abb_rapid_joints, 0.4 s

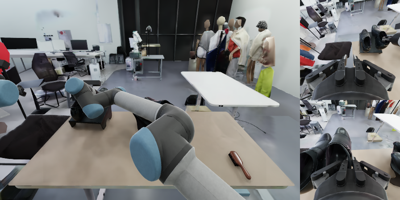R joints -132 -17 20 -127 -129 40, 681 306 178, 76 -10 -65, -9 -99 4, 9. L joints -173 -106 130 -161 -92 11, 471 596 326, 72 6 -69, -3 -99 -12, 22. Camera -120 2 583, 90 0 -45, 0 -100 0
T_ROB_R: MoveAbsJ [-132.3,-17.1,20.2,-127.3,-128.7,39.7], vmax, fine, tool0;
T_ROB_R: g_MoveTo 9.2;
T_ROB_L: MoveAbsJ [-172.9,-105.5,130.2,-161.2,-91.9,11.1], vmax, fine, tool0;
T_ROB_L: g_MoveTo 22.1;

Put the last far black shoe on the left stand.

T_ROB_R: MoveAbsJ [-132.3,-16.7,20.4,-127.5,-128.7,39.7], vmax, fine, tool0;
T_ROB_R: g_MoveTo 0.0;
T_ROB_L: g_MoveTo 22.2;
